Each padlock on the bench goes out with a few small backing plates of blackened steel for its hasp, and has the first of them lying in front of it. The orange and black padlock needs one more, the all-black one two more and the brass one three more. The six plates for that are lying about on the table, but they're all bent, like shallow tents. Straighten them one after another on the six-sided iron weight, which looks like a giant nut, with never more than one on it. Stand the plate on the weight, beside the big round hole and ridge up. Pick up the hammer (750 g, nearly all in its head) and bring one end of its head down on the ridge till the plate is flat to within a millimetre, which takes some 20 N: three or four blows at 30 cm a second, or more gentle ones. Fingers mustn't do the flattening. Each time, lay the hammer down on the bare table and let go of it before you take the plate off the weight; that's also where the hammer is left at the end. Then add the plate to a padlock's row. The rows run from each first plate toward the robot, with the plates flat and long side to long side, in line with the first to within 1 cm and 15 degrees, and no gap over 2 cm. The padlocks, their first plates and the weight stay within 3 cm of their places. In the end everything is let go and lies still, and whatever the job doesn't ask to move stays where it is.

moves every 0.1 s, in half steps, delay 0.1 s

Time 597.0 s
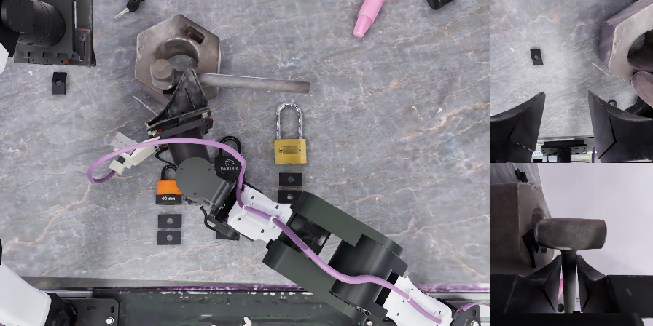C582 R476685317465503594507400506021 L432680320503594533600499494059

R515498496482498475490
R512554498497498497490
R508604501509498515490
R509634499517498527490
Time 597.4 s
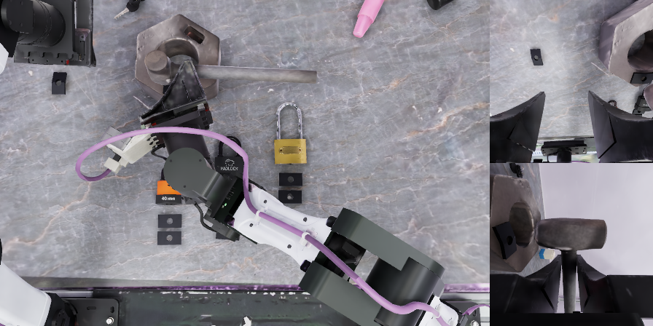C582 R476678316465508593501400509021 L432680320503594533600499494059

R512572497502498505490
R516484494490498483490
R515458496472498458490
R516454494467496449490
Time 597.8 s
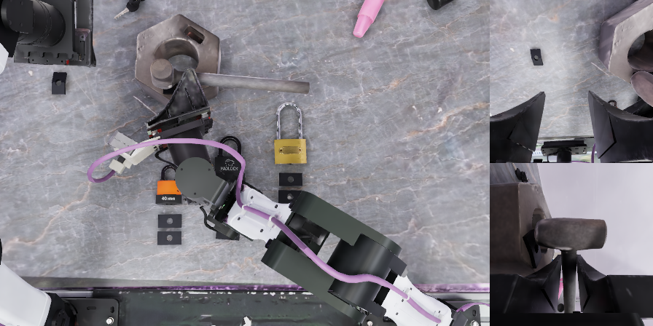C582 R476685317465503594507400505021 L432680320503594533600499494059

R515496496482496475490
R512556498497498497490
R506608501509498515490
R506638501515498526490
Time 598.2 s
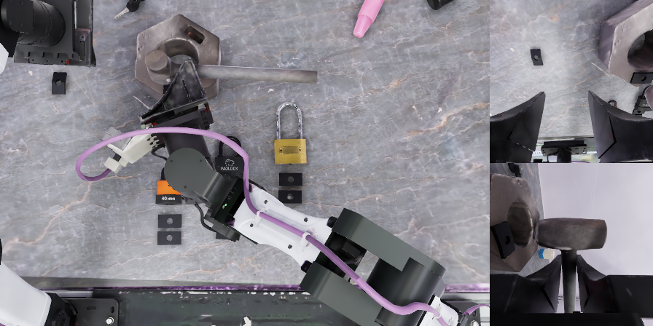C582 R476678316465507593501400508021 L432680320503594533600499494059

R512572497502496505490
R515480496489496484490
R513456495472496458490
R513452495467496449490
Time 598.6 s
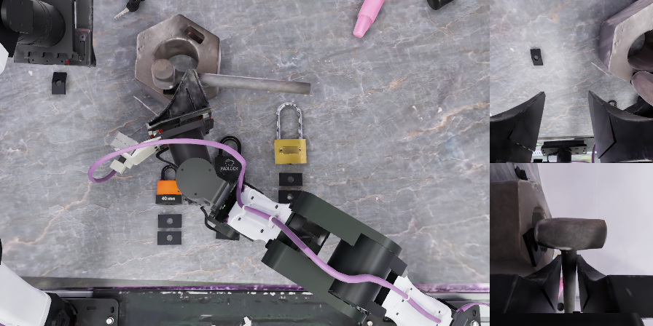C582 R476686317466503594506400505021 L432680320503594533600499494059

R512496497482496475490
R509556499497498497490
R506610501509498515490
R506638501515498526490
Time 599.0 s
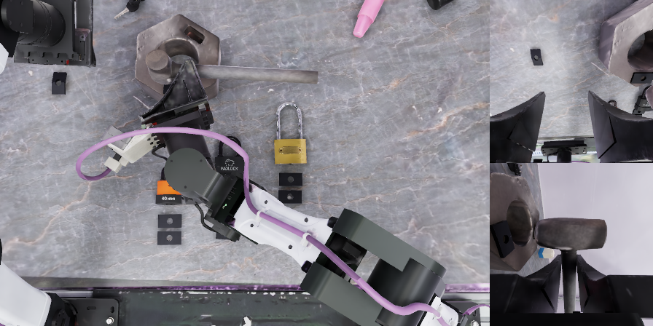C582 R476678316466507594501400508021 L432680320503594533600499494059

R510572498502496505490
R513478495489496484490
R511442494476496464490
R513424495472496458490
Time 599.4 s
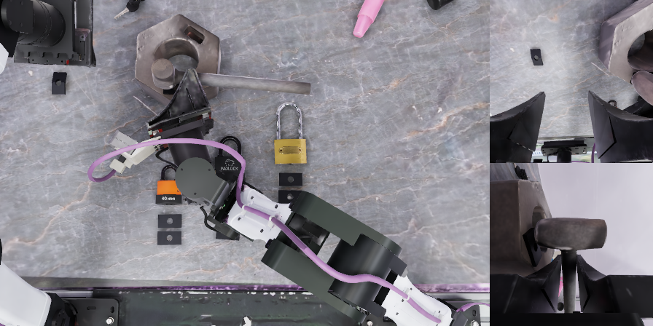C582 R476686317466503594506400505021 L432680320503594533600499494059

R513440495480496472490
R510478498485496478490
R504516502486496483490
R504534502487496484490
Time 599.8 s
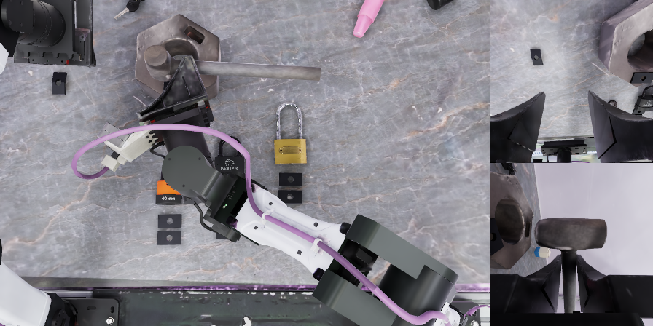C582 R477673316466510594498401510021 L432680320503594533600499494059

R504528502490498487490
R503516503492498492490
R505510504495500496490
R505504504
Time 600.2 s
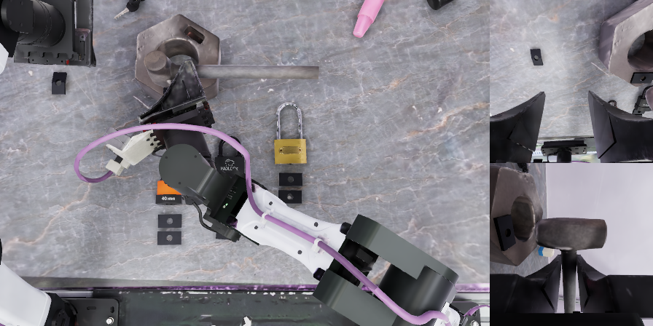C582 R477677316465517592491401515021 L432680320503594533600499494059

R503496503
R502492501
R500490500
R500490500
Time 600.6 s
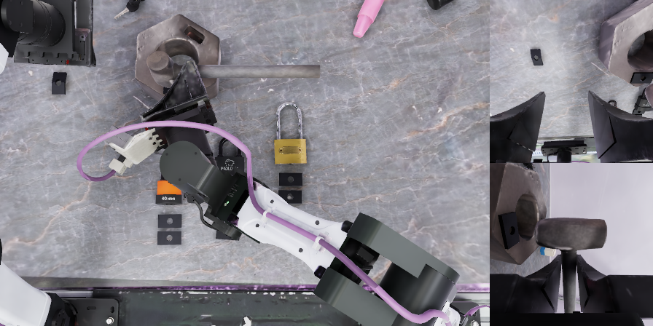C582 R477678316466519592490402516021 L432679320503594533600499494059

R500492500
R500492500
R500492500
R500492500
R500492500
R523492503486504507490
R548496505471508512490
R575498508457510514490
R594500510450514515490
R602516507446514514490
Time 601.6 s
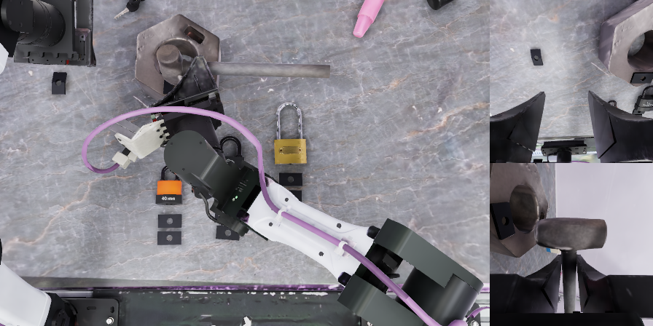C582 R483675318467526591497404527021 L432679320503594533600499494059

R600540500439512511490
R595564493434508506490
R590574489430506505490
R586570487431506508490
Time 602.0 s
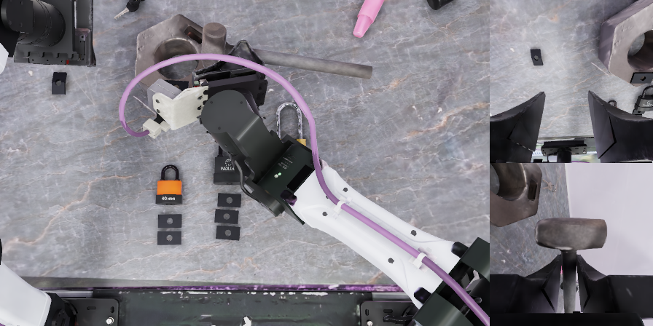C582 R499673321471543586510413547021 L432679320503594533600499494059

R584558486432508510490
R582550485435508514490 L516502498
R583546484437508514490 L530504496
R580550480437508514490 L553506492
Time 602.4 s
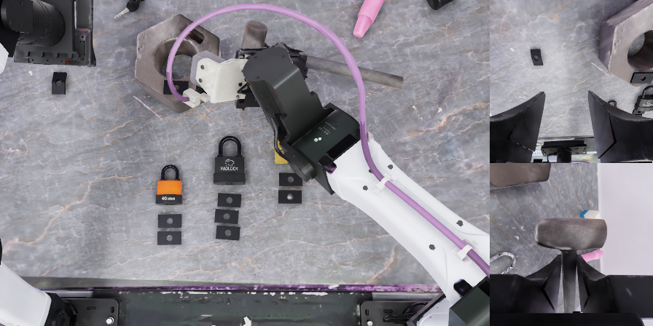C582 R513679323473563573520430569021 L432679320503594533600499494059

R580558476435506514490 L574510490
R575566471431504514490 L584514488
R570578469428504515490 L584518488500492500500
R564596467426502514490 L580522491500488500500
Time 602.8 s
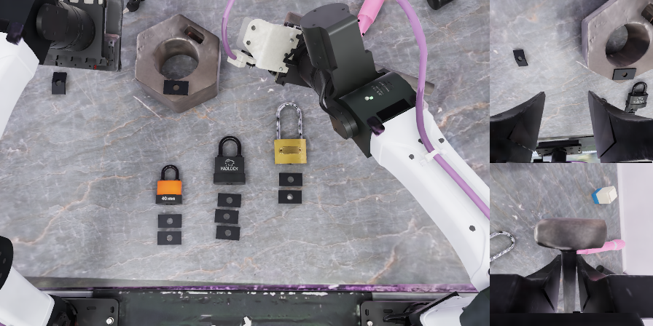C582 R527680326471574561532448579021 L444679318504594533599499490059

R560620463420502514490 L579526493500488500500
R554644451413500515490 L579526495500488500500
R530630441425496511490 L554520501502488501500
R526626435425496513490 L555514504503488499500
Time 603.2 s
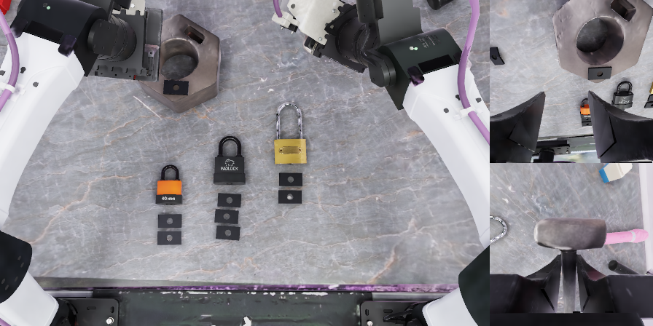C582 R539686330469583547541467585021 L457683316504595531599500489059

R518620432425496518490 L557516505504488500500
R515618439423498521490 L564520503504488500500
R512612438430498520490 L555520500503490499500
R513610425437496514490 L536530502503490499500
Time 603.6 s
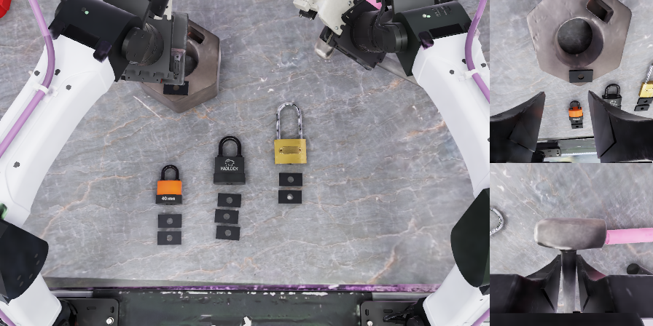C582 R544693331466587535545482588021 L464684315503595532600500491059

R502602414445492511490 L514532508503490499500
R490592413451490512490 L503536512504490500500
R485590418455488513490 L499544506502490501500
R487594418455488513490 L499548502499492502500
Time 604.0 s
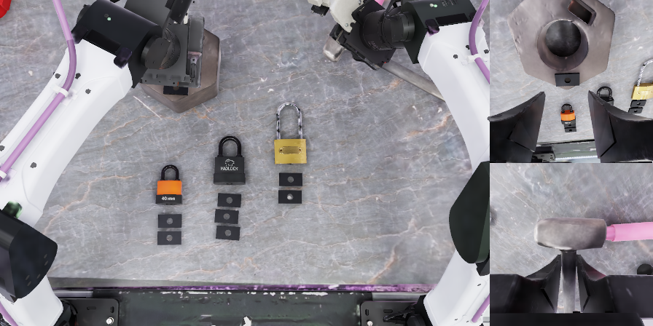C582 R548700332466589529548490587021 L470687315504594533600499491059

R491598415456488512490 L499542502499492502500
R494602413454490511490 L499538502499494502500
R493604410452490510490 L496538500499494502500
R491604409452490510490 L494540499499494502500
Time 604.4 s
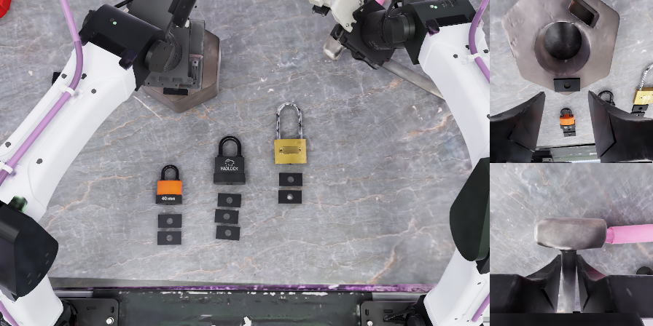C582 R549701333465589530548489587021 L470690315504594533600499492059

R489604410454490511490 L494540499499492502500
R489598408454490511490 L496532498499494502500
R488592408452488510490 L496526498499494502500
R487588409454488511490 L496524498499494502500
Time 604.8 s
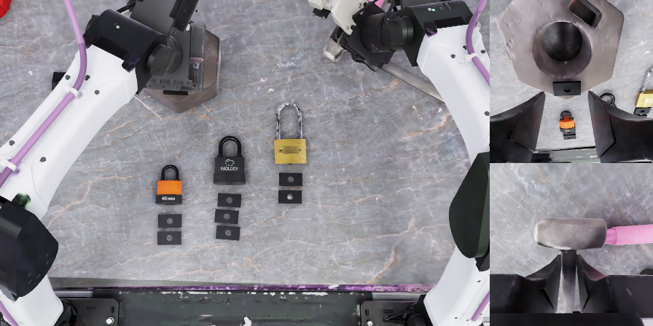C582 R549704333465589530548490587021 L470692315504594534600499492059

R487584409454490511490 L494524498498494504500
R487582409454490511490 L493524495497494503500
R487582409454490511490 L493524497497494503500
R487578409455490509490 L493520495497494503500
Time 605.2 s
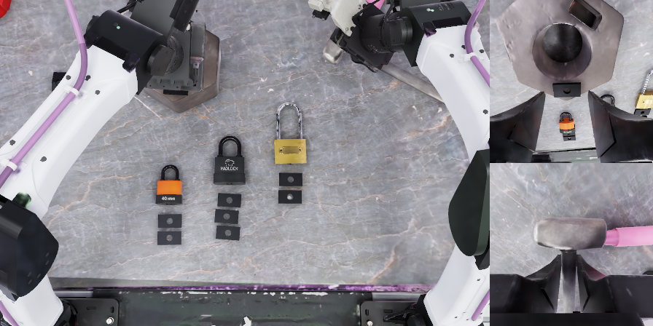C582 R549706332464589528547491588021 L470693316504594534600499493059

R489560419460492507490 L497514497
R492530433469494506490 L500504500
R491502455480498507490
R495498461483498504490
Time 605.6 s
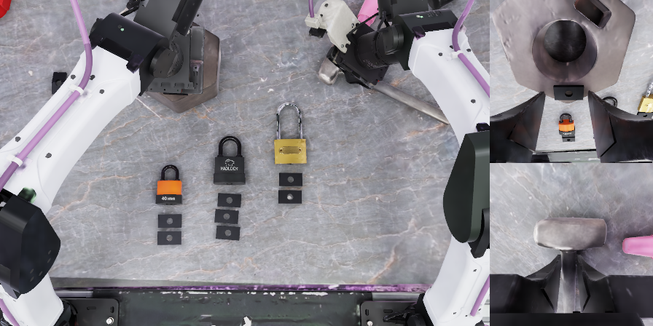C582 R548715326461591516544503590021 L469695315502595533600500495059

R498498469487500501490
R501498477489500500490
R502498481492502499490
R503498484492500499490
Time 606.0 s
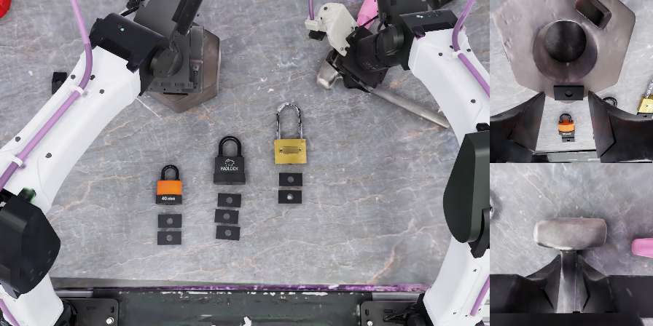C582 R547715324459590513544506590021 L469695315502594533600500495059

R502498486494502499490
R502498486494502498490
R501498487
R502498490
R502498490
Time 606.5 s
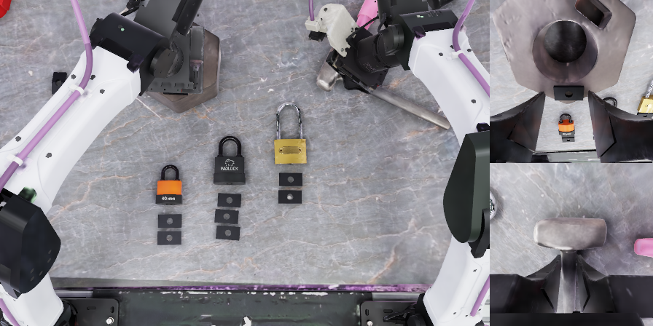C582 R547715323459590512543507590021 L469696315502594533600500495059

R503498493
R503498497
hold
R504498502
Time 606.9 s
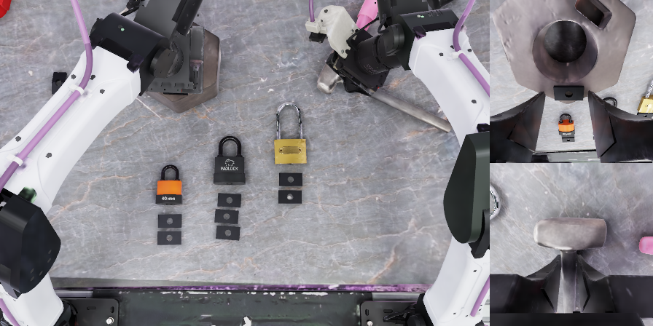C582 R548715322459591510544509590021 L469696315502594533600500495059

R503500503
R505500504
R504500506
R504500506
R502500505
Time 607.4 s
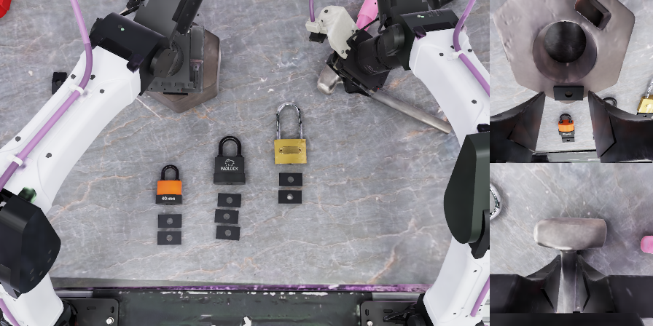C582 R548715322459591510544510589021 L469695315502594533600500495059

R504500506
R504500506
R504500506503500499527
R503500503501500498527
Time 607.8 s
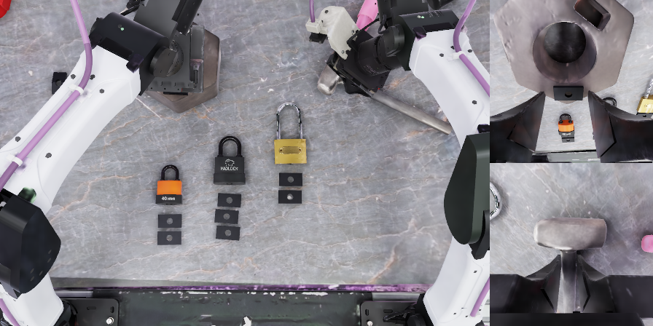C582 R548715321460591510544510589022 L469695315502594533600500495059

R503500503501498498525
R502510501
R503520499
R503520499
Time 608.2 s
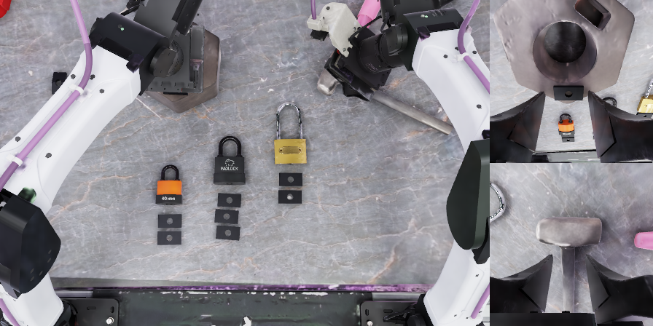C582 R548712322459591512544508589047 L469695315502594533600500495059

R503520499
R503490499 L500504500
R502462501 L503510499
R501462503 L503508499500500500473
R501474503 L503508499500500500473
R502492494 L502508501500500500480
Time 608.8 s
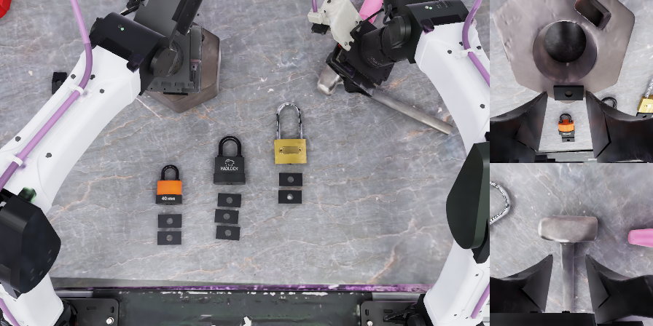C582 R548708323460591512544508589047 L469695315502594533600500495047

R503496493 L502508501500500500492
R501496498 L502508501500500500492
R498496504 L502508501500500500492
R499496506 L506486496
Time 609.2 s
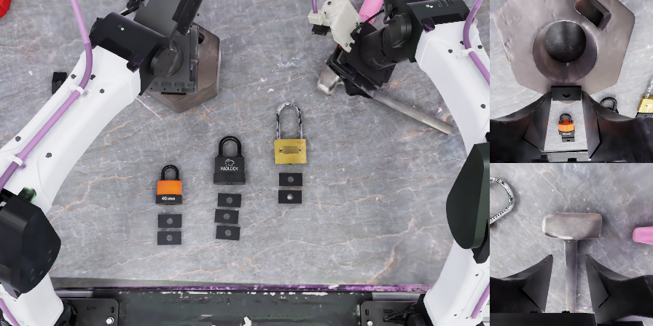C582 R548708321460591509544511589047 L469695315502594533600500495041

R499496506 L510464491
R499496506 L524446475
R498496506 L537432459
R499496506 L546436444
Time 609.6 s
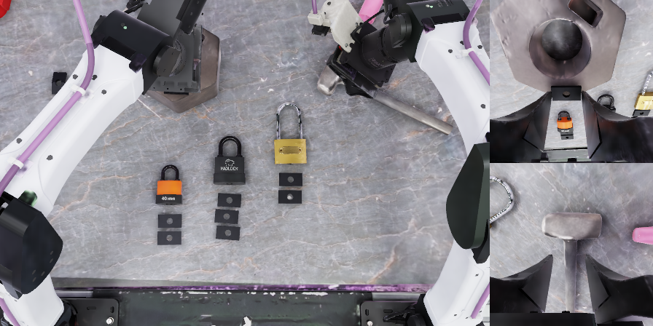C582 R548708321460591509544510589047 L472693314502595533600500494041

R500496504 L549440432
R500496504 L550442430503492499490
L549440432505490498490
L550440434509490495490
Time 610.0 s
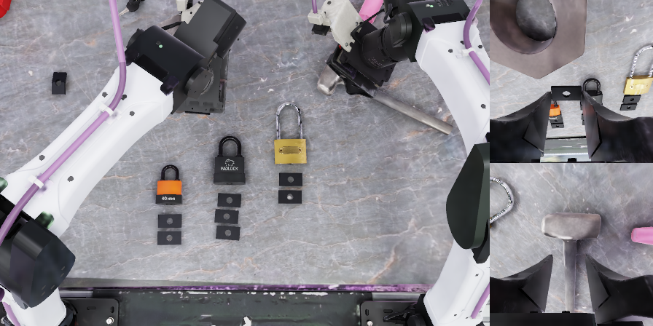C582 R548708322460591509544510589047 L482691304501596529600502492041

L549444436509490495490
L549452436508490497490
L547460435508490497490
L547464435507490499490
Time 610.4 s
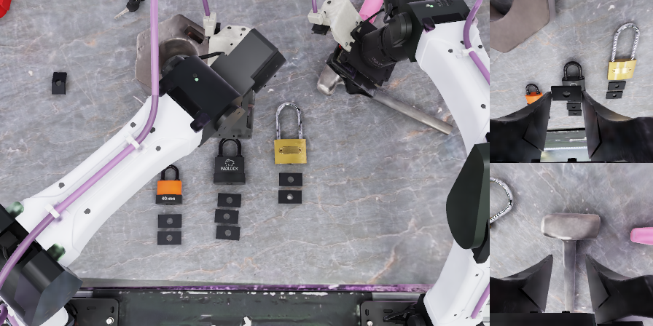C582 R548708322460591510544510589047 L492688294501595530600501492041

L547466437508488497490
L547468437506488496490
L548472440506488496490
L549476441505488498490
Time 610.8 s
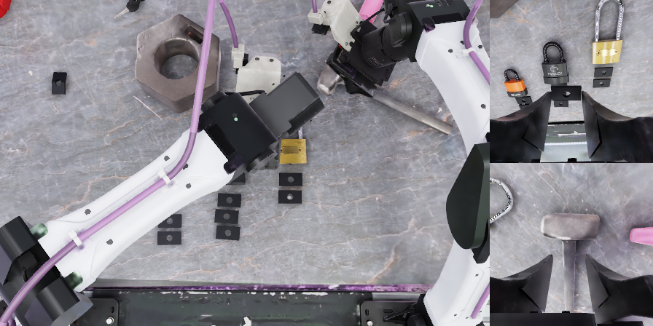C582 R548708322460591510544510589047 L501688283501595531600501493041

L549484443504490500490
L549498443504490502490
L545510441503490503490
L542518442503488503490
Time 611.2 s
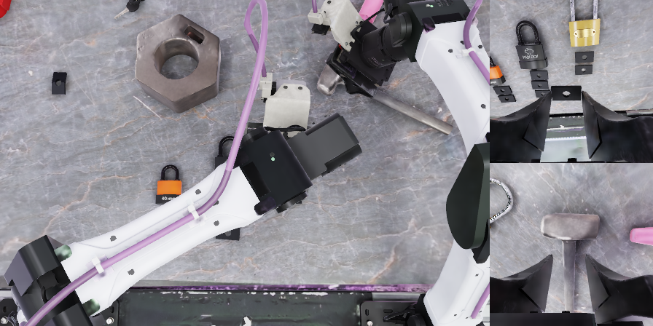C582 R548708322460591510544510589047 L511687273503595532600499493041

L542520444503488503490
L535532454504490502490
L527544462504490502490
L513558480504490500490
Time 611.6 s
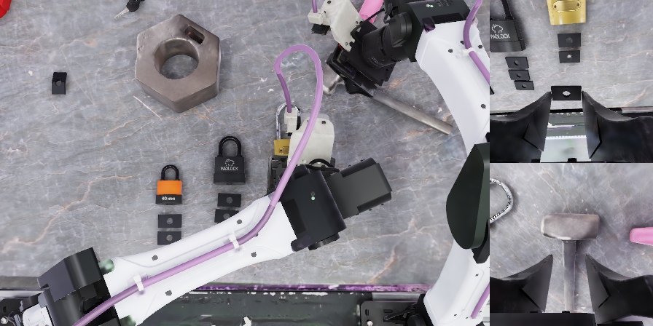C582 R548708322460591510544510589047 L519693263501595532600500495041

L501568492504490502490
L493560501504492502490
L496550509504494500490
L497538512505494498490
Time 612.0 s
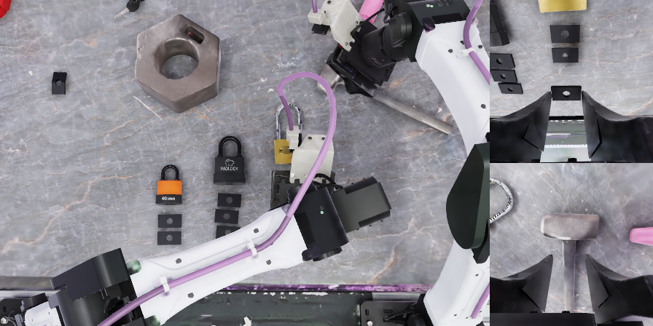C582 R548708322460591510544510589047 L520703260500595531600501497041

L498534514507496499490
L495532511506496501490
L493528510506496502490
L492522509
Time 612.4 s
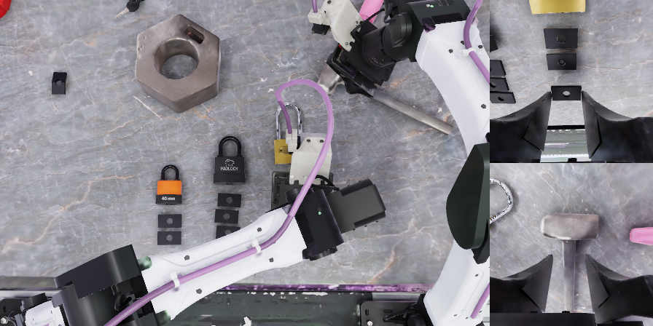C582 R548708322460591510544509589047 L521708261501595532600500497041

L491518511
L489518510
L486520512
L486520512
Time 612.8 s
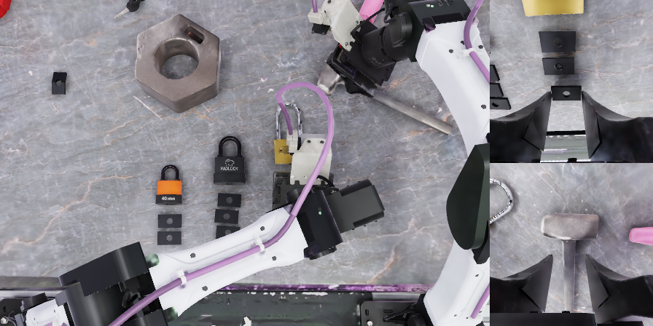C582 R548707322460591510544509589047 L522711261502594533600499497041

L484514511
L484508511
L483504510
L483502510
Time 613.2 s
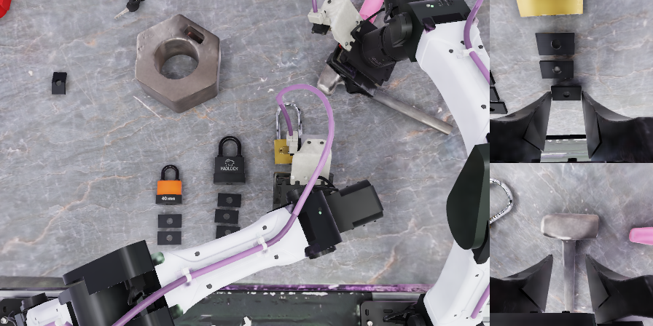C582 R548707322460591510544509589047 L522713261502594533600499497041

L481502509
L481502509502496505490
L483500508
L488498508
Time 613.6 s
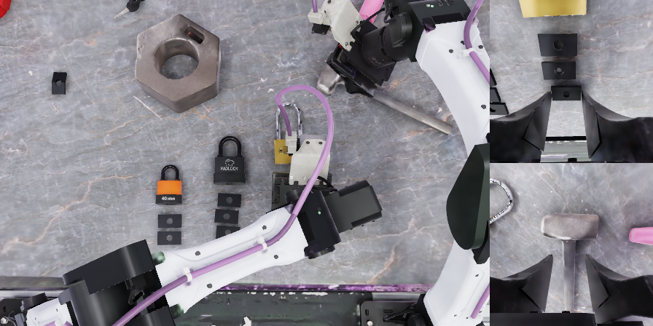C582 R548707322460591510544509589047 L521714262501594533600500498041

L491496505
L496496500
L497496497
L497496497
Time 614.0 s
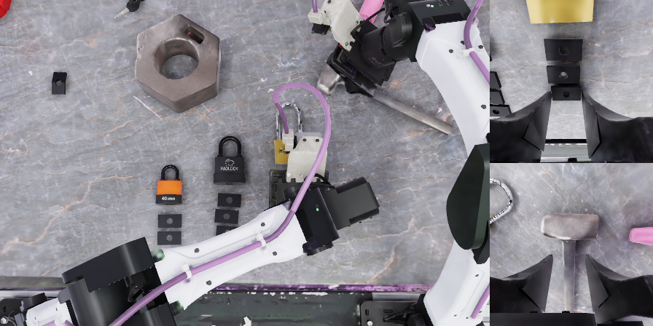C582 R548707322460591510544509589047 L520714263499594534600501499041

L499496497
L499496497
L501494498
L503494499
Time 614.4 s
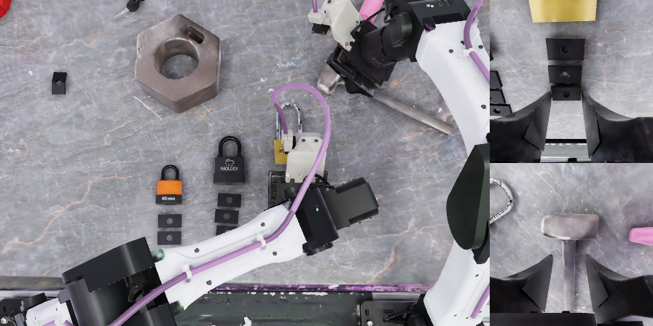C582 R548707322460591510544509589047 L520714263499594534600502499041

L503494499
L503494499
L503494499
L504492495
L503490488
L503488488
L503492488
L503496488
L505496489
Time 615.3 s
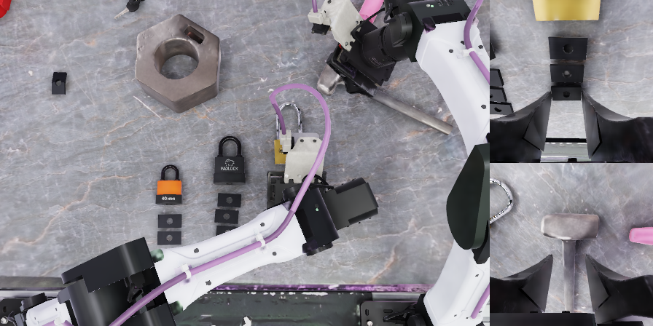C582 R548707322460591510544509589047 L519714262498594533600502500041

L507494490
L506496492
L505496493
L505494493
L505496493
L507496494
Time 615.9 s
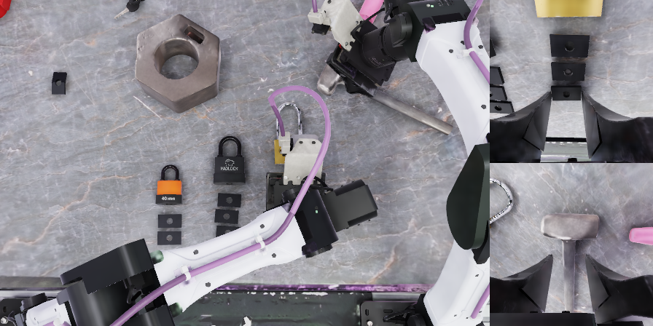C582 R548707322460591510544509589047 L519714262498594533600502501041

L506496496
L506496501
L506496502
L505496504
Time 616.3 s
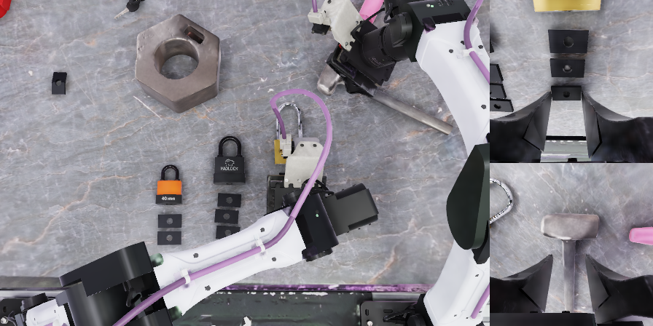C582 R548707322460591510544509589047 L519714260498594533600502499041

L504498502
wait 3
L502496505
L501492509
L502494512
L502498510
L503498508
L503498508
L503498508
L503498508
L503498508
L503498508
L502500505
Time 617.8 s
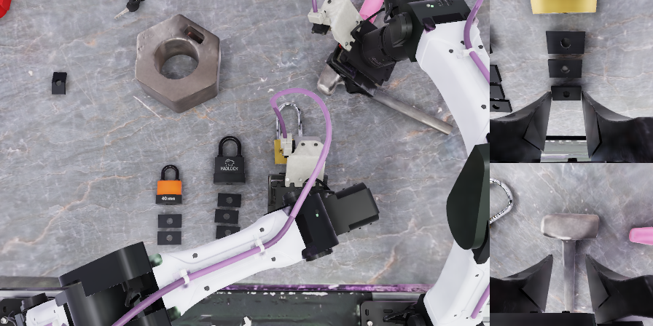C582 R548707322460591510544509589047 L520713261499594534600501500041

hold
L498504499
L496506498
L496506498
